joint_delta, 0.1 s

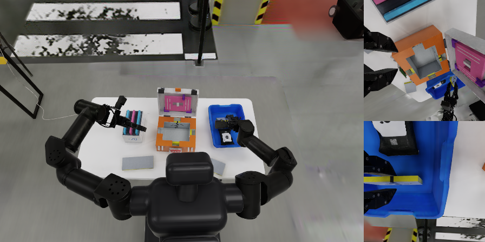R joints -40 -52 60 -90 20 29 33, 581 -328 69, 61 2 -79, 79 3 62, 27. L joints -73 63 -68 -87 86 71 -35, 441 216 228, 2 -70 -71, -48 -63 61, 35. Camera -129 30 1339, 49 -3 -87, -3 -100 2

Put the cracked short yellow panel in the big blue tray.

R500500500500500500501501 L500500500500500500500499
